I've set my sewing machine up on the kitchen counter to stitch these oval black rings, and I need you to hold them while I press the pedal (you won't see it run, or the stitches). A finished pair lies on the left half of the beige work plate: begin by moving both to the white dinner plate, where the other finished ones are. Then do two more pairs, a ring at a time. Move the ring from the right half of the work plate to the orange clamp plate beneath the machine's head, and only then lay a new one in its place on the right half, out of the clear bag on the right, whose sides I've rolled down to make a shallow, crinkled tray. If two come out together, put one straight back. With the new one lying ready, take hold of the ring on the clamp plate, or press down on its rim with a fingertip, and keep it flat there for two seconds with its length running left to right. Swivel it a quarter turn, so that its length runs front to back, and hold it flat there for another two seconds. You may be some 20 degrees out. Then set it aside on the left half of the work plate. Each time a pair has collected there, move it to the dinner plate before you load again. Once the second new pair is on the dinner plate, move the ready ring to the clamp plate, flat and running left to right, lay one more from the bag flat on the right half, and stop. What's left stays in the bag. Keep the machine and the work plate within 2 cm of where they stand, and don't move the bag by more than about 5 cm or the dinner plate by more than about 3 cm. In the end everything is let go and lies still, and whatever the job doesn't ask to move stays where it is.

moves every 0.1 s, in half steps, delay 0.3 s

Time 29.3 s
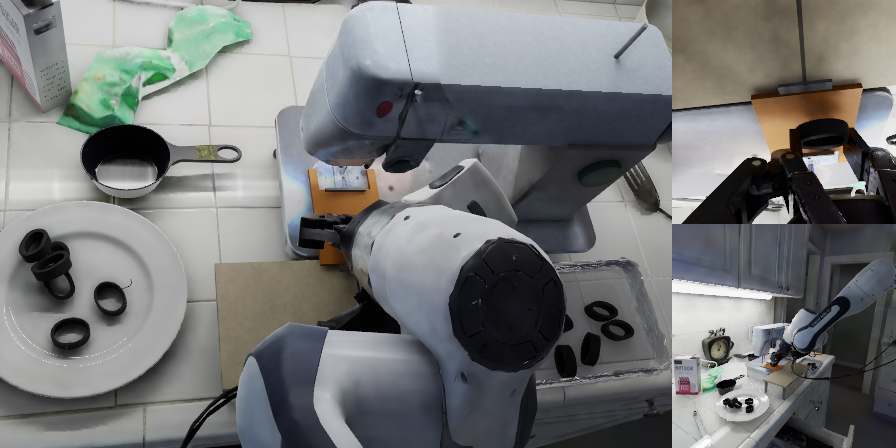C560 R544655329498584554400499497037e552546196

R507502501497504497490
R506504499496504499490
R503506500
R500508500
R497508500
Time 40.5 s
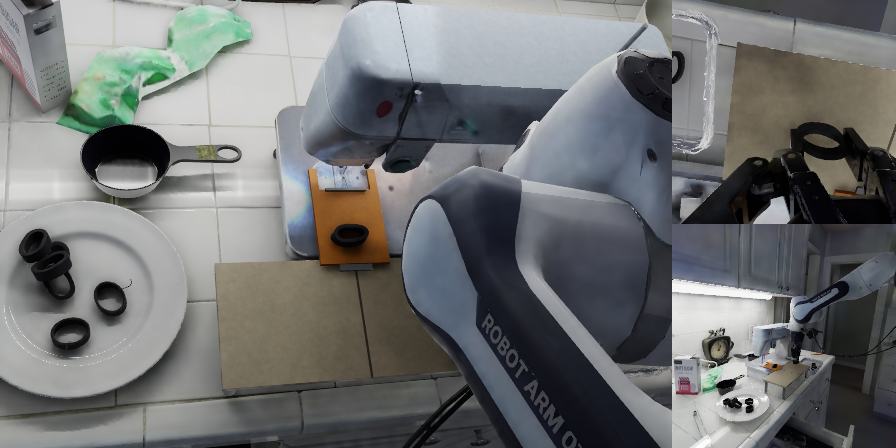C560 R566653308500600497406499467036e563546197

R498514512506502502490
R497514510506502502490
R497514510506502502490
R495516509504502501490
R495518506
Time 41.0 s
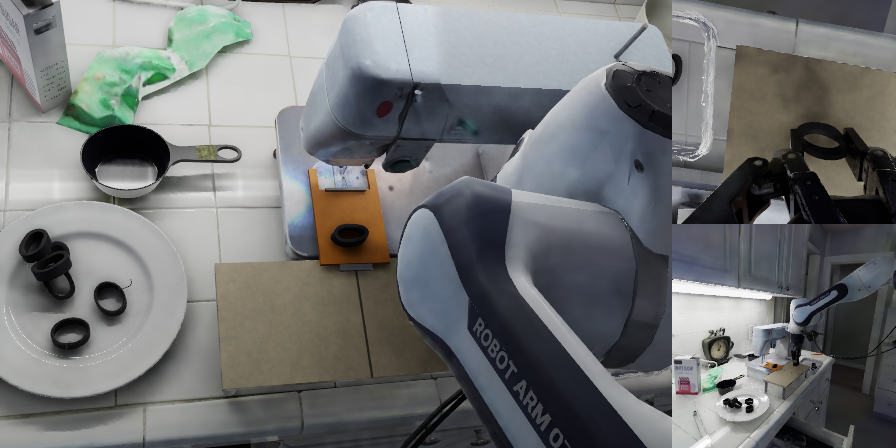C560 R567656308500600497405499468036e563546198

R496516505
R496514505
R496510505502502501514
R496508505502502501513
R496506505503502503513
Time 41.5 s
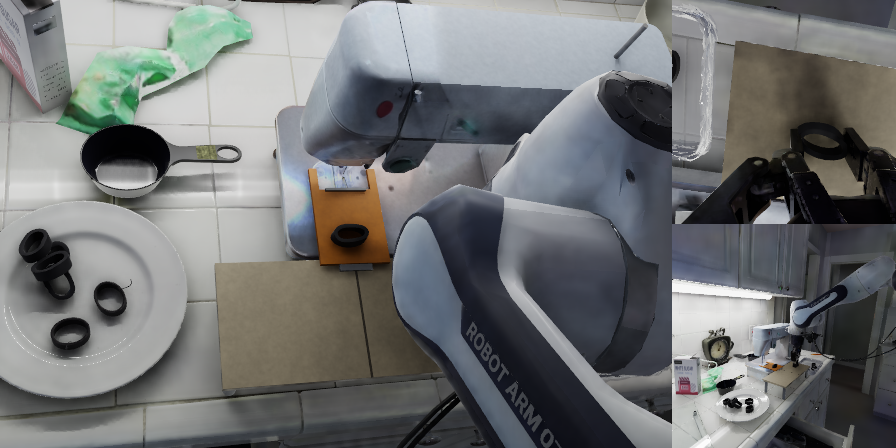C560 R567658309501600498405500468036e563547198

R496504505503502503507
R496504502
R496504502
R494502501
R497500500
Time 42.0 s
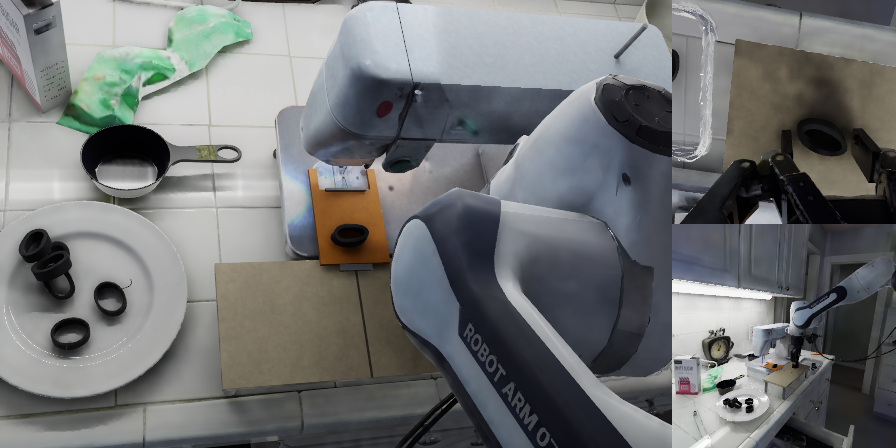C560 R567659309501600499405500468048e563547199

R497500500
hold
hold
R498478499
R498458499
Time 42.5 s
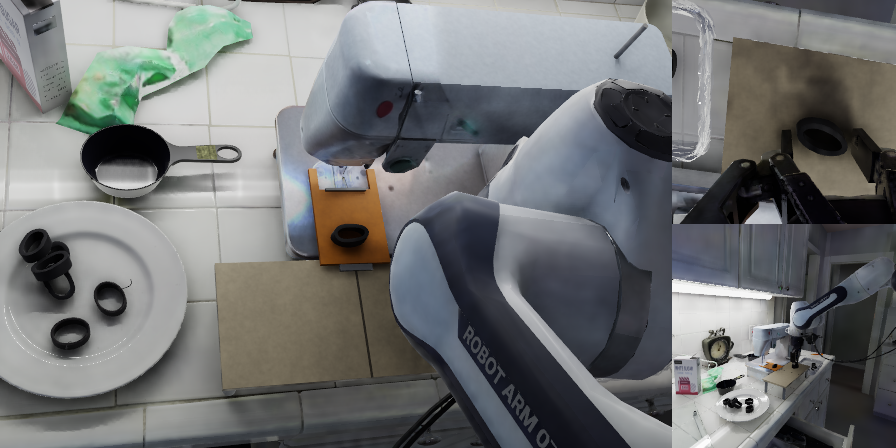C560 R567659309500600500405500468048e563547199

R487448507509494505500
R475442516515488510500
R441450538535472520500
R416464553551456529500
R404478559560448533500
R404488559563444533500
R428498547551454523500
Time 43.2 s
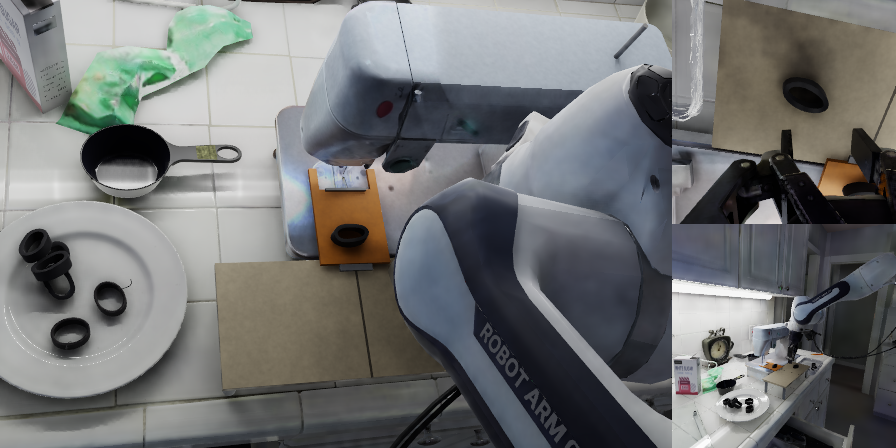C560 R561652316493599512407498463048e564545196

R452504541538464513500
R475512534522476505500
R486516530512484502500
R494514523507490501500
R495506522506492499500
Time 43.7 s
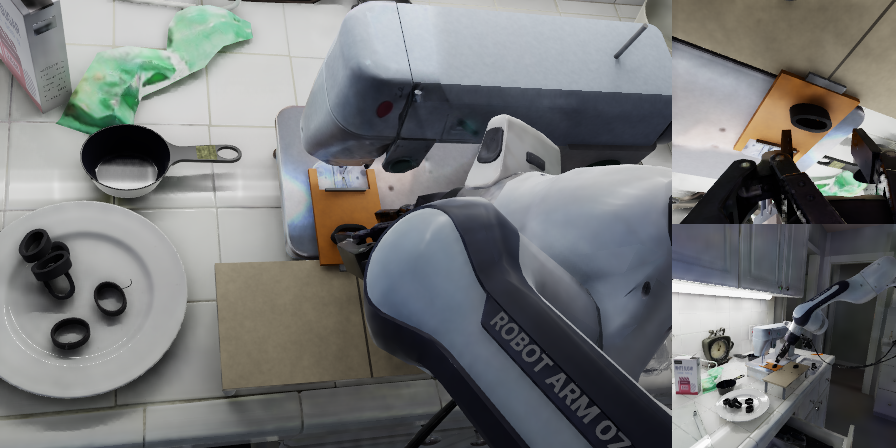C560 R545650326468587538420497440048e567544195

R496502520506492499500
R495498519506492499500
R496498517504492498500
R496500517504492498500
R496502515503494500500
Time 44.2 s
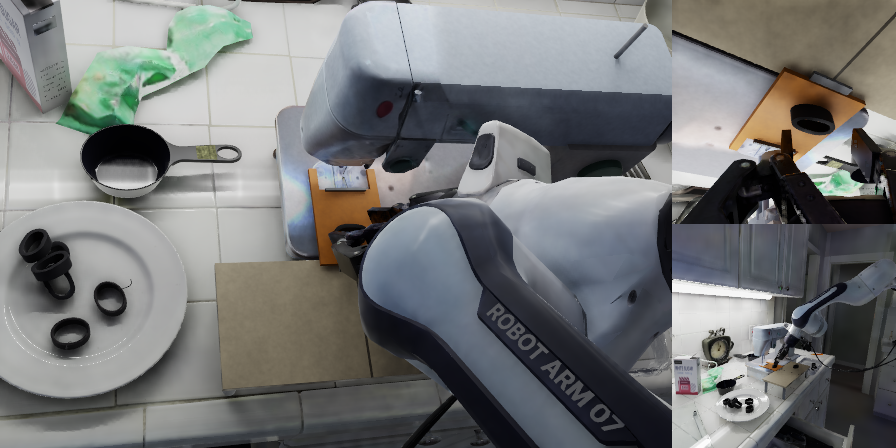C560 R544652327467585540421498438048e568545197

R497502510
R498502506
hold
hold
R498498496
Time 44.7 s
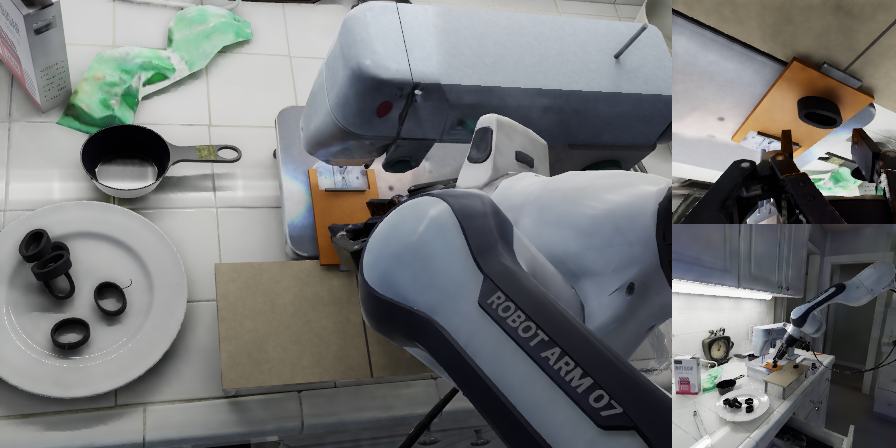C560 R544652329466585541423500436048e568546198

R498498493
R498500493
R499498494
R499498494
R500498497
R500498497
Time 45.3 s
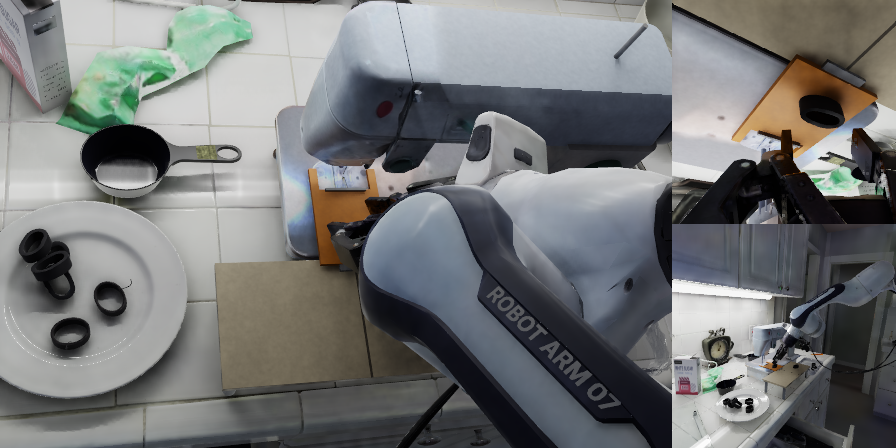C560 R543652330466585540424500436048e568547198

hold
R501508496500498500500
R501518496500496500500
R501526496
R503532497
R503530497
R504524498
R504516501
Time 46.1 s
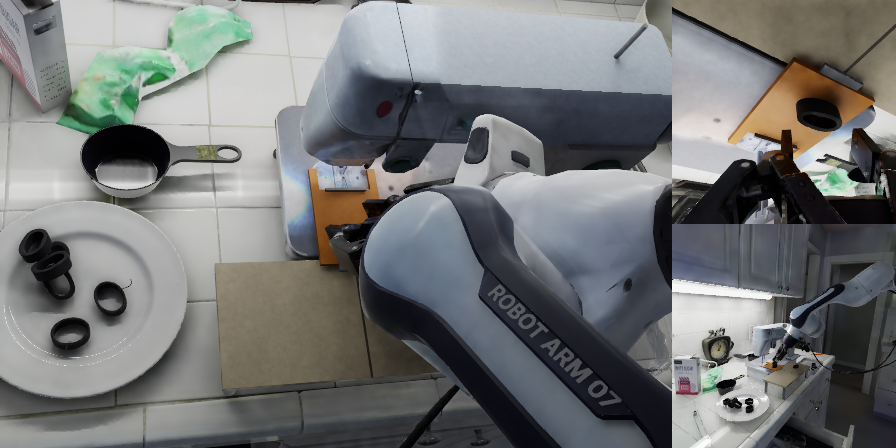C560 R543653329465585540425499434048e568547199

R506510502
R506508502
R505508504
R505508504
R503508503
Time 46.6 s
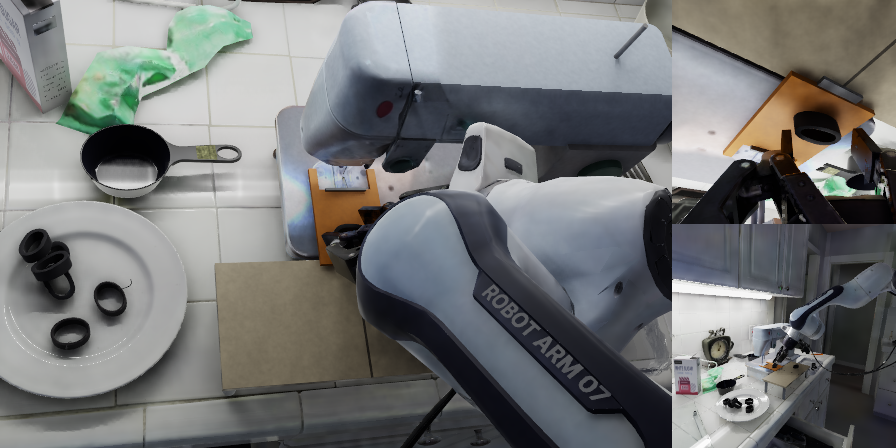C560 R543655328464585539425499434048e568548200

R502506501
hold
R501500498501500498460
R501498498500500500460
R501498498500500500460
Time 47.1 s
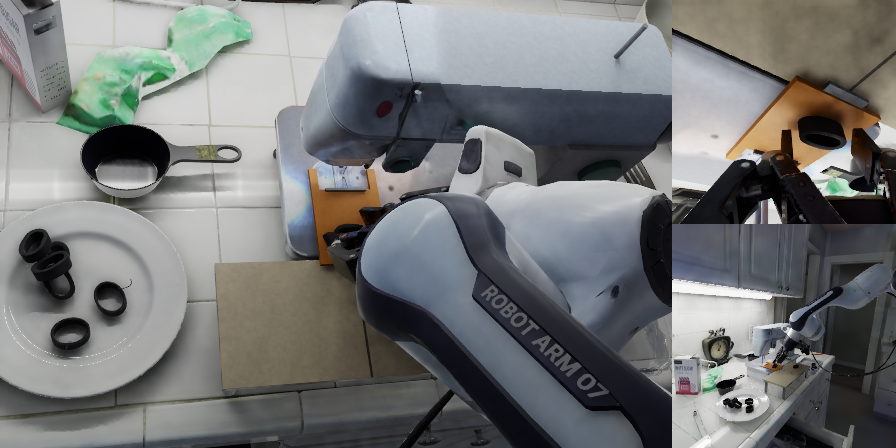C560 R543657329465585539425499434048e569548200

R500500497500500500465
R500500497500500500469
R500500497500500500469
R500500497500500500469
hold
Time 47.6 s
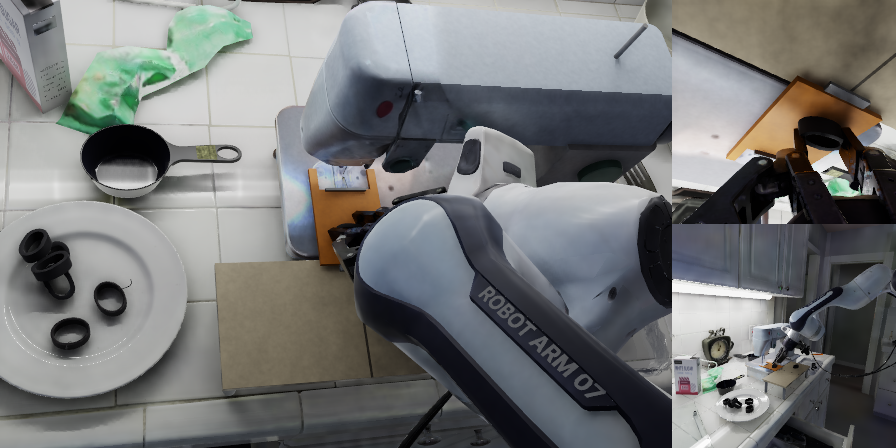C560 R543657329465585540425500434031e569548200

hold
hold
R501502498
R500502500
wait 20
R500484500
R500466500
R500466500
R500466500
R500472497
R500476497
R500482497
R503488497
R501496498
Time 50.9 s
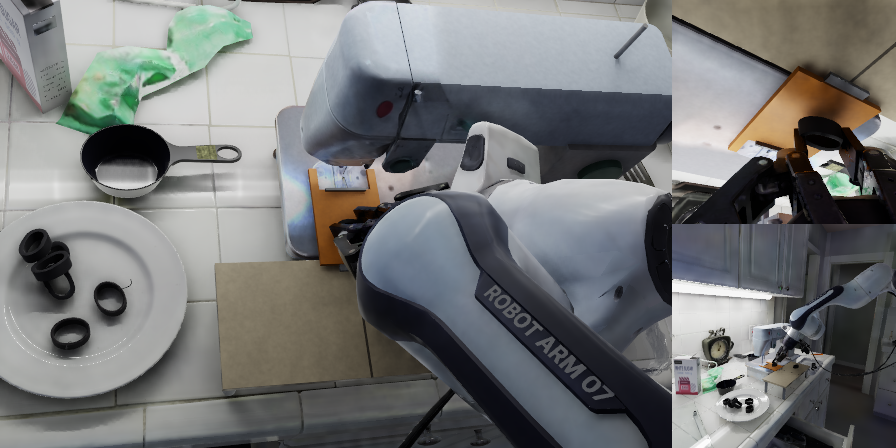C560 R543654329464584541425500434031e569548199

hold
hold
hold
hold
hold
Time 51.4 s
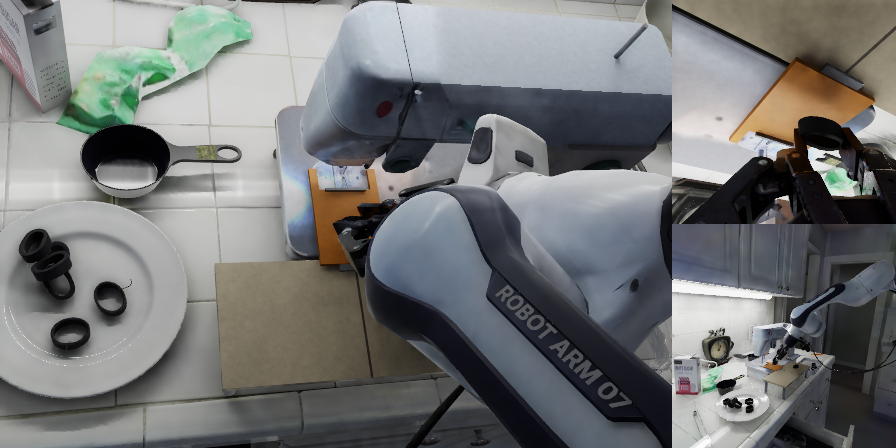C560 R543652329465585540425500434031e569547198

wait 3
R500504503500506500490
R500506503500512500490
R500506503501526498490
R502506504501538498490
R500504503503548497490
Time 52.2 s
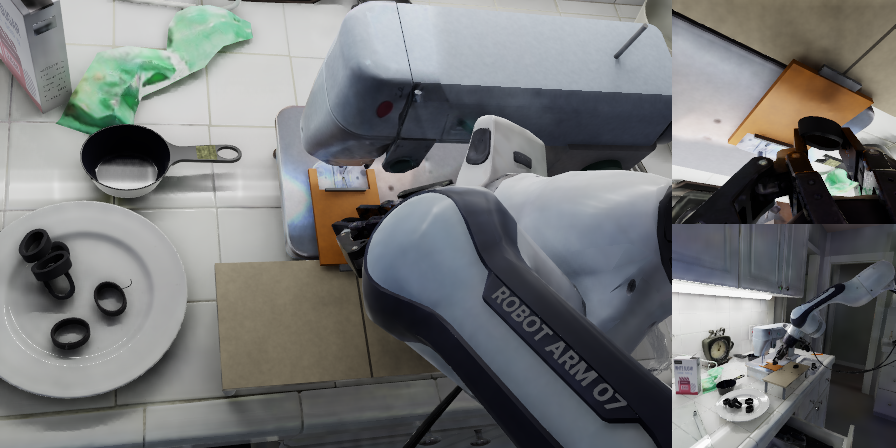C560 R543652329465585540424499435031e568547198

R500500500503554497490
R500496497504558498490
R501492496503558500490
R503490493503558500490
R505490494503560500490
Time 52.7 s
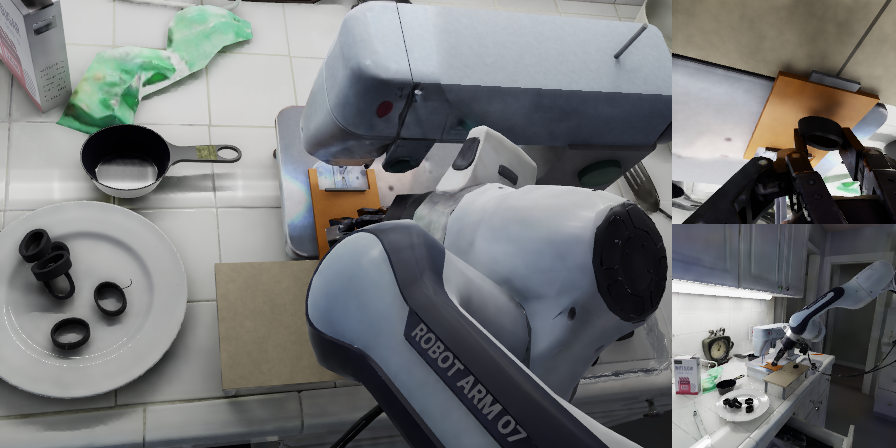C560 R543655330477586546410499457031e562547198

R505488494504560501490
R504488495504560501490
R503490500506558499490
R503494503504558498490
R502498501501558498490
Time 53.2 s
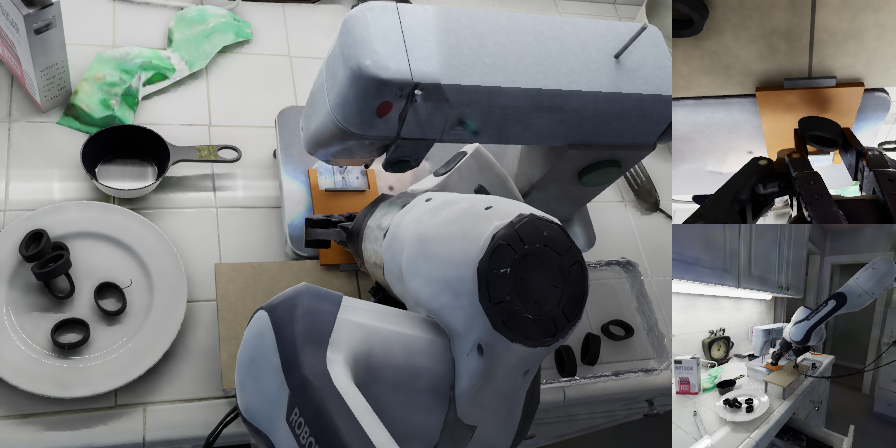C560 R544653329496586551400500493031e549546195

R502498504501558498490
R500500510503558497490
R500500516501558496490
R499502517501558496490
R498504519502558494490
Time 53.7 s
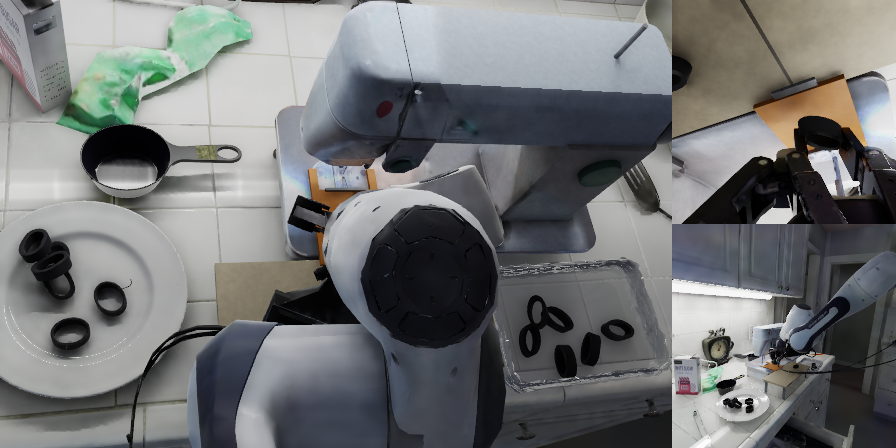C560 R544651327513586550404499527031e536548190

R498506519502554494490
R498510519502552494490
R496512517501540496490
R495512516501530496490
R493520515500518497490
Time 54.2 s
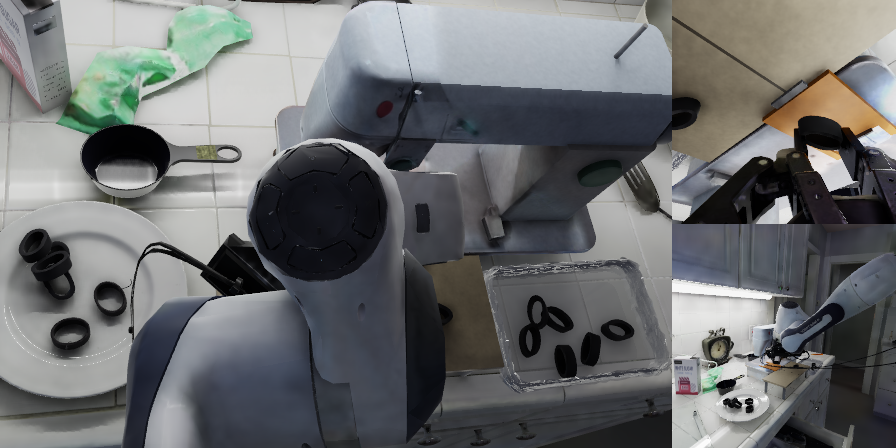C560 R545650326532586540423499564031e523555189

R493526512498510499490
R491528511
R491526511
R490522510
R488520511
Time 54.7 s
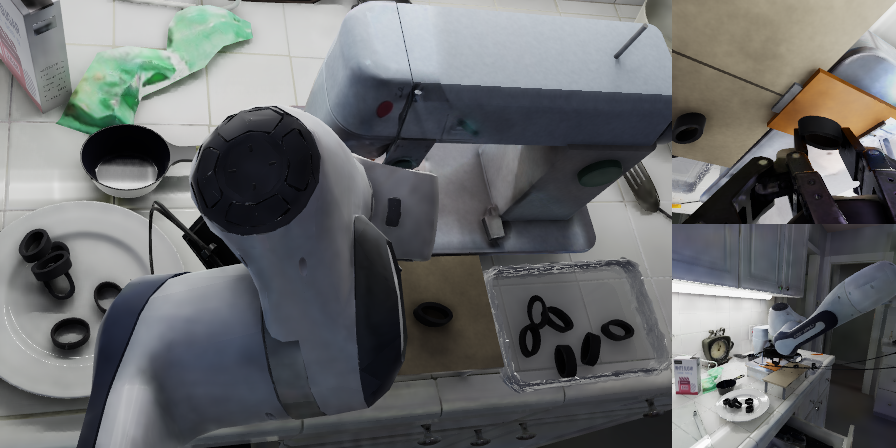C560 R545652326541584535435500576031e518561190

R488516511
R488516511
R488516511
R488516511
R490518510
R489518507
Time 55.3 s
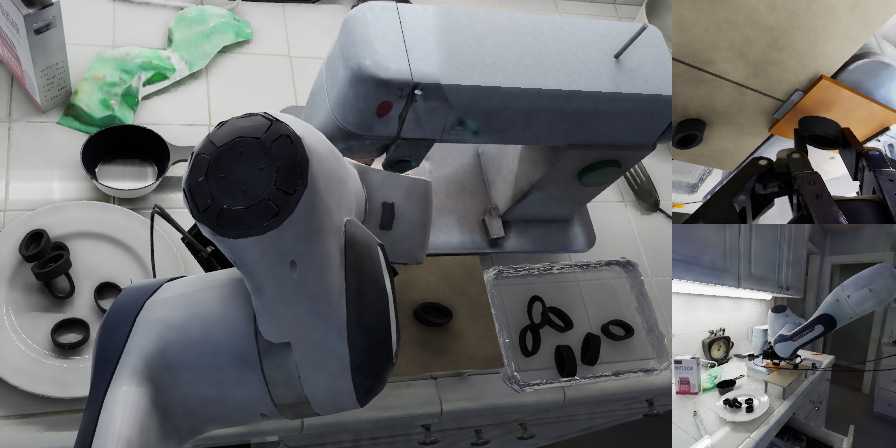C560 R546653326542584535436500577031e517562191

R493516505
R496514502
R494510501
R494510501
R494506501
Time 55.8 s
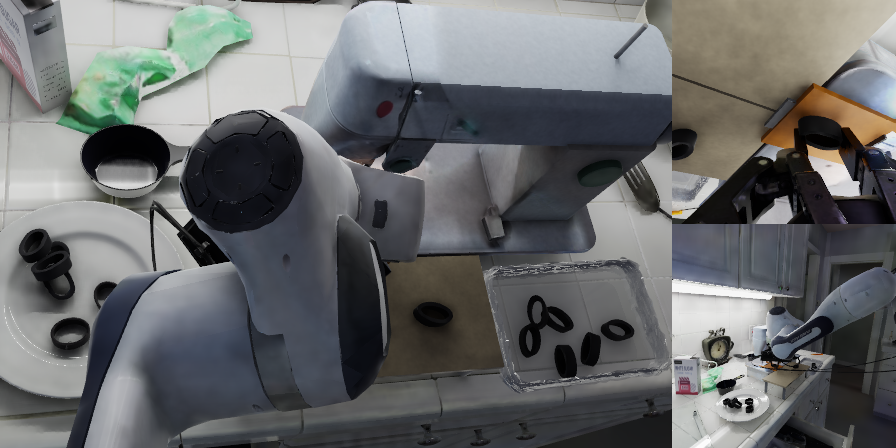C560 R545655328541584534436500577030e517564192

R494506501
R496504502
R496504502
R497504500
R496504499
R496504499
R496504499
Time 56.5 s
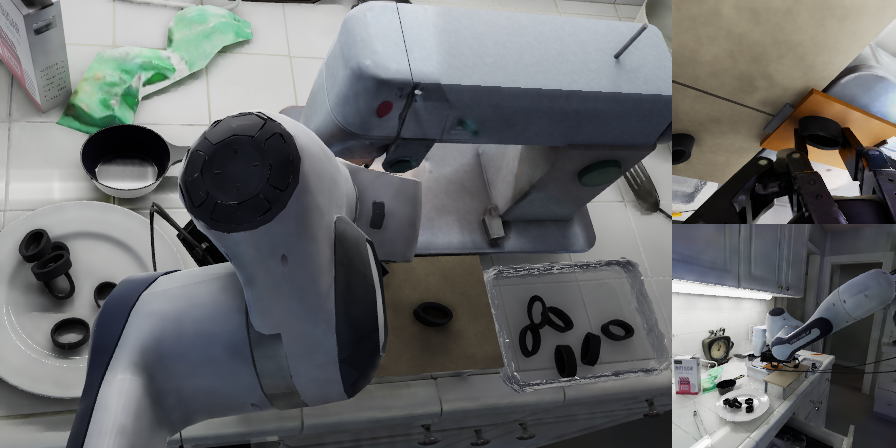C560 R545657328541585534436500577030e517565193

R497502497
R497504497
R497504497
R497504497
R497502497
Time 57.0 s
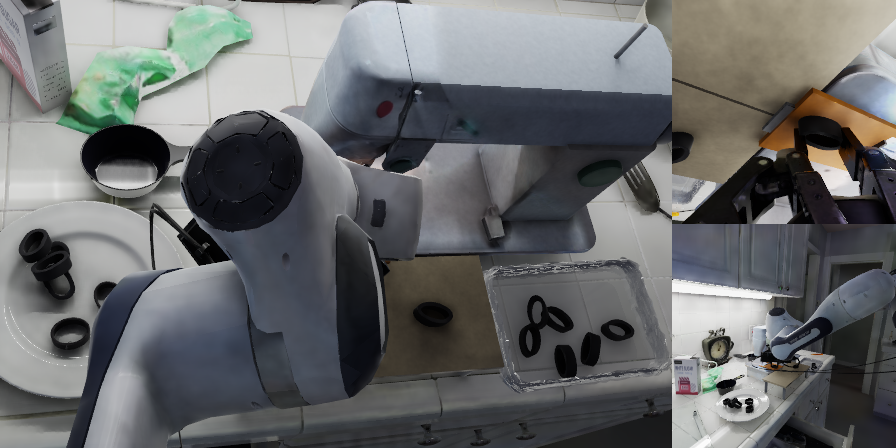C560 R545657328541585534435501576030e517565193

R497502497
R497502497
R497502497
R497502497
R498502499
R500502500
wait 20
R493482492
R486462486
R480458468500494500490
R479454450501492498490
R465460416500482497490
R450464387501472496490
R439474371501466496490
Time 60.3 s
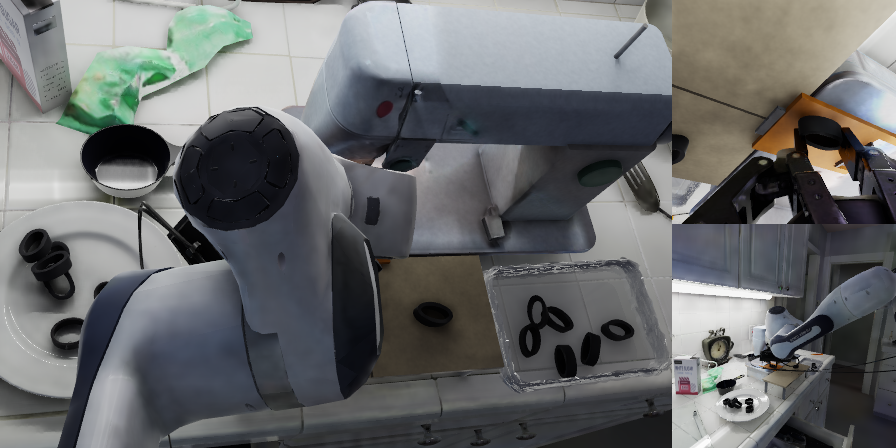C560 R541655327538586535434499575030e517563191

R436484366500464497490
R458498389500472497490
R483508417500480497490
R511508452500490497490
R526502477
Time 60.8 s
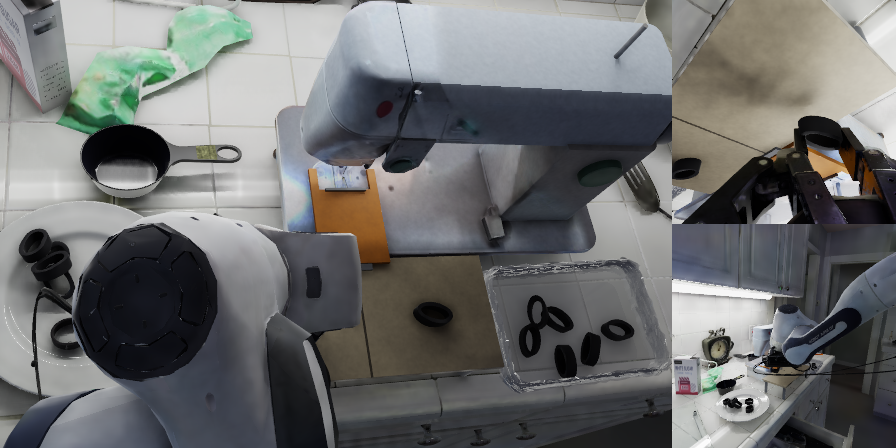C560 R526653311532585542421499562030e515554177

R532494492
R525488497
R523486500
R520484501
R519484502
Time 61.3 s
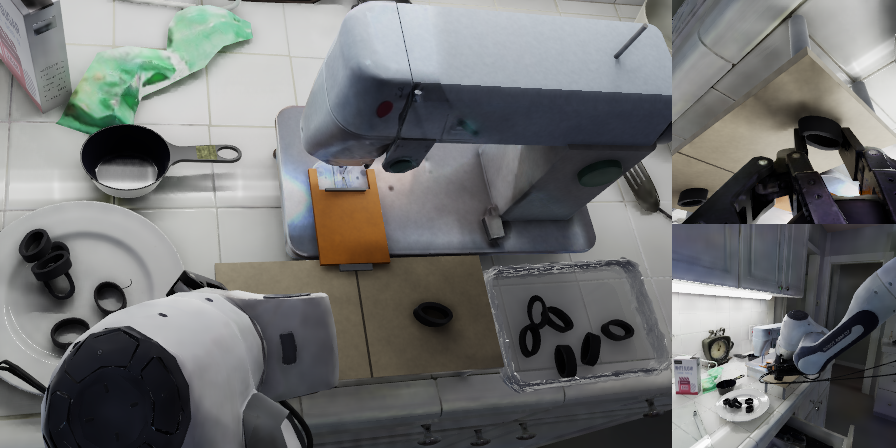C560 R523658303529586542418500557030e515550171

R519482502
R519486502
R520490501
R516494500
R513496500
R510496500501500498514
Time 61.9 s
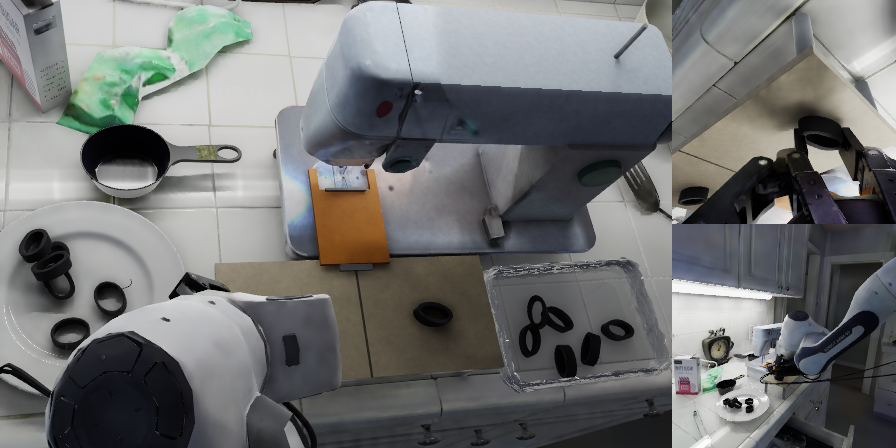C560 R523658303529585543417500556030e515550171

R507496501501500498513
R507496501501500498513
R507496501501502498506
R507496501
R506496502
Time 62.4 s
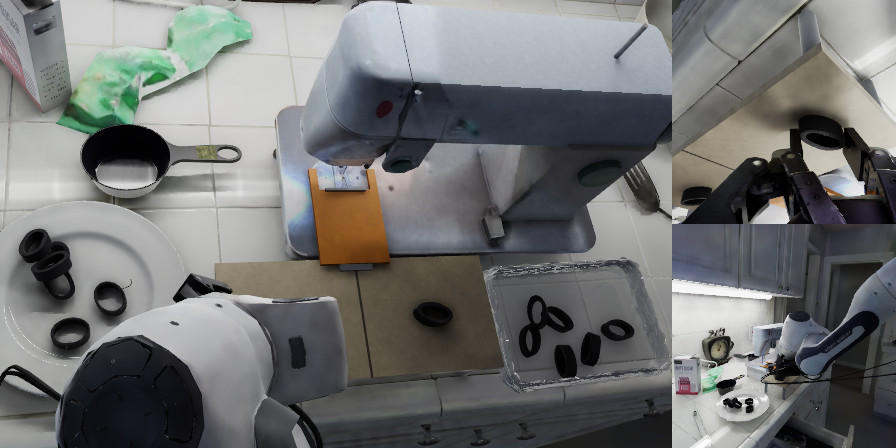C560 R524658303529585543417500556040e516550171

R506496502
R506496502
R504496501
R504496501
R502496501
